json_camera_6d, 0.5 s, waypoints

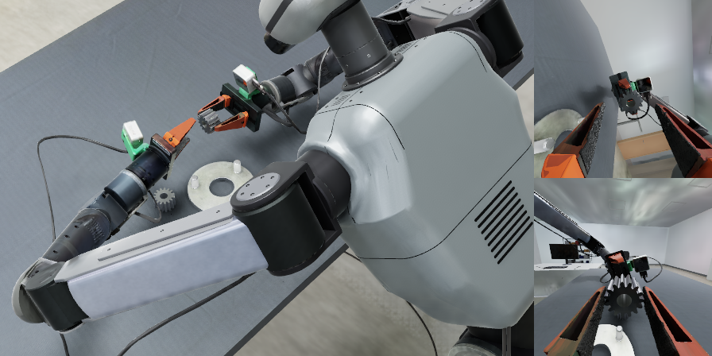R -104 -109 1511, -74 35 -57, -65 -57 49, 42. L -147 -83 1487, 60 -64 48, 22 -45 -87, 65. Camera 1218, 0 -65 -76
{"right": {"position": [-0.104, -0.109, 1.511], "rotation": [0.155, -0.740, -0.654, -0.653, -0.574, 0.495], "gripper": 0.042}, "left": {"position": [-0.147, -0.083, 1.487], "rotation": [-0.769, -0.626, 0.130, 0.217, -0.447, -0.868], "gripper": 0.065}}

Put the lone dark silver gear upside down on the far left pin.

{"right": {"position": [-0.104, -0.109, 1.511], "rotation": [0.155, -0.740, -0.654, -0.653, -0.574, 0.495], "gripper": 0.000}, "left": {"position": [-0.115, -0.103, 1.502], "rotation": [-0.766, -0.628, 0.134, 0.213, -0.445, -0.870], "gripper": 0.064}}
